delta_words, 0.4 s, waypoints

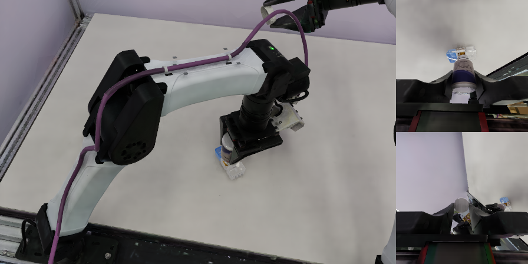R 146 397 544, -84 43 34, 36 90 -23, 38. L 70 620 361, -3 100 -1, 33 -1 -94, 50. Camera 699, -1 84 55, 100 1 0

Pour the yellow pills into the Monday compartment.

R right 0 close 38 L left 1 down 3 away 4 tipnear 1 cw 44 close 43
